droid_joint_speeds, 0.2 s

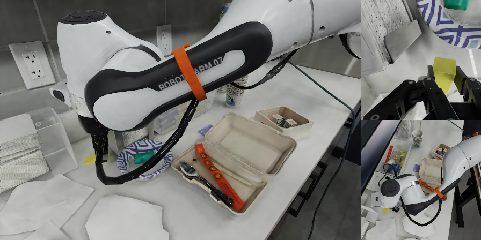R joints 17 55 5 -60 -15 125 -27, 784 264 61, 23 -5 -97, -79 57 -22, 32. Camera 393 495 431, 45 -71 -54, -84 -54 1

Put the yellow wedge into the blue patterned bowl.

[-0.20, -0.49, 0.09, -0.77, 0.17, 0.19, 0.15, 1.00]
